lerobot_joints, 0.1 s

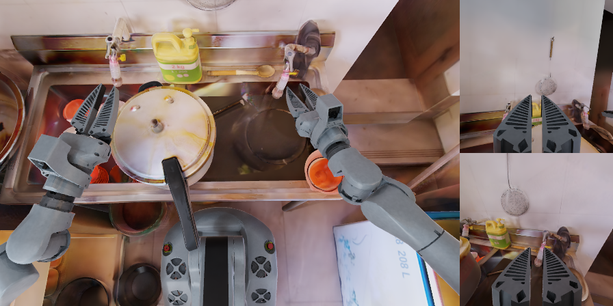R joints 58 -74 -137 -114 104 -8 -21, 737 -245 512, 89 23 -38, 25 -97 -1, 31. L joints 63 67 -11 -136 -89 27 29, 645 224 661, 97 -26 1, -26 -96 6, 24. Camera 325 -49 1186, 31 0 -95, -1 -100 0
{"right_j1.pos": 57.7, "right_j2.pos": -73.7, "right_j3.pos": -136.6, "right_j4.pos": -113.9, "right_j5.pos": 103.6, "right_j6.pos": -7.8, "right_j7.pos": -21.0, "right_grip.pos": 26, "left_j1.pos": 63.4, "left_j2.pos": 66.6, "left_j3.pos": -11.3, "left_j4.pos": -135.6, "left_j5.pos": -88.7, "left_j6.pos": 26.8, "left_j7.pos": 29.3, "left_grip.pos": 20}

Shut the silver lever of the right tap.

{"right_j1.pos": 57.8, "right_j2.pos": -73.7, "right_j3.pos": -136.6, "right_j4.pos": -113.8, "right_j5.pos": 103.3, "right_j6.pos": -7.8, "right_j7.pos": -21.2, "right_grip.pos": 26, "left_j1.pos": 63.4, "left_j2.pos": 66.6, "left_j3.pos": -11.3, "left_j4.pos": -135.6, "left_j5.pos": -88.7, "left_j6.pos": 26.8, "left_j7.pos": 29.3, "left_grip.pos": 20}
